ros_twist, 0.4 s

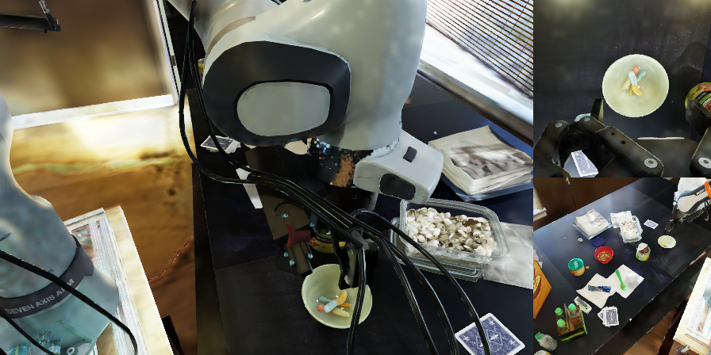R 360 -220 173, 0 0 -100, 32 95 0, 88. Camera 148 -411 553, 39 66 -64, 85 -53 -3

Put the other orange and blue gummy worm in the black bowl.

twist: {linear: {x: 0.002, y: -0.002, z: 0.000}, angular: {x: -0.01, y: 0.00, z: 0.00}}
gripper: {position: 0.088}
